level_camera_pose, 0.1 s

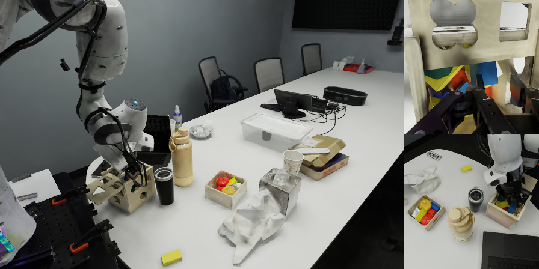R -325 556 773, -33 92 21, -76 -39 52, 38. Camera 675, -1 45 89, 100 2 0
R419639443467592521424461552038

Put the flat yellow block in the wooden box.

R425626442467592521425460552040
